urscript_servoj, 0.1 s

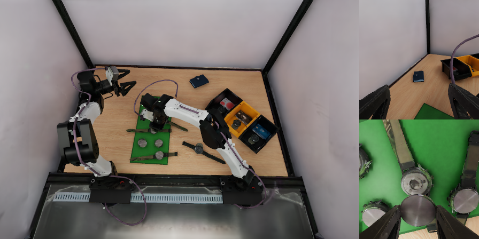R joints 55 134 116 -62 -3 -17, 276 111 58, 6 17 -98, 95 -30 1, 38. L joints 12 88 53 35 72 4, 397 222 297, 50 -87 -1, -86 -50 -8, 65. Camera -203 19 972, 50 -2 -87, 1 -100 3
servoj([0.9659, 2.3452, 2.0267, -1.0792, -0.0506, -0.2929]) # right
rq_move(150) # right
servoj([0.2123, 1.5437, 0.9214, 0.6172, 1.2481, 0.0773]) # left
rq_move(77) # left

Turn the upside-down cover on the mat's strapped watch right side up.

servoj([0.9791, 2.4458, 2.1422, -1.1128, -0.0496, -0.2700]) # right
rq_move(164) # right
rq_move(75) # left
